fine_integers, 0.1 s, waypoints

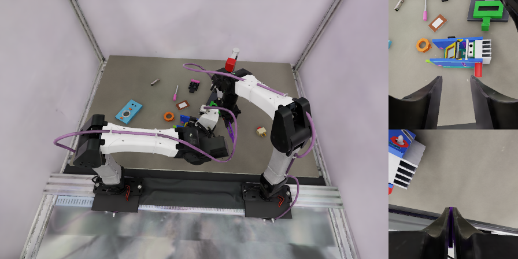R 264 -137 118, 5 1 -100, 33 -94 1, 5. L 182 -5 196, 90 -3 -44, -14 -97 -22, 41. Camera -192 -1 869, 49 1 -87, 4 -100 2
26371,-13713,11768,30929,5312,723,488,18190,-518,19613,-25506,3633,-15982,4050

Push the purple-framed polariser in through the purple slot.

28393,-8572,13207,32136,1745,1210,0,18210,-535,19662,-25463,3688,-15937,4002
